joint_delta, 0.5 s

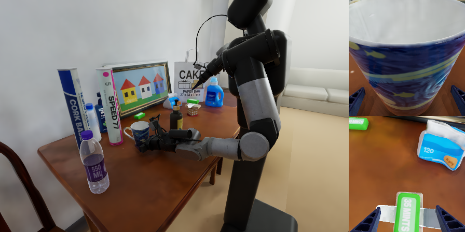R joints -93 -88 90 -145 -40 57 -3, 402 -177 207, 70 19 -69, 26 -97 0, 67. L joints 18 17 1 -104 35 4 108, 408 323 24, 97 0 -26, 0 -100 0, 103. Camera -142 802 476, 54 -74 -40, -81 -59 0

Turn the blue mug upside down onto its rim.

R500500500500500500500501 L471496507521498511501500
